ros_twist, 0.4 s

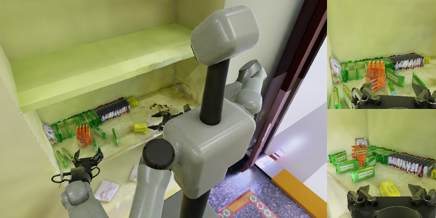R 381 23 94, 67 67 -32, 71 -71 1, 88. L 355 369 125, 89 -37 -27, -39 -92 0, 89. Camera -353 424 926, 62 -42 -66, -55 -83 0

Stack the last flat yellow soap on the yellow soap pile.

right_twist: {linear: {x: -0.001, y: 0.001, z: -0.001}, angular: {x: 0.00, y: 0.00, z: 0.00}}
right_gripper: {position: 0.089}
left_twist: {linear: {x: 0.000, y: 0.000, z: 0.000}, angular: {x: 0.00, y: 0.00, z: 0.00}}
left_gripper: {position: 0.089}
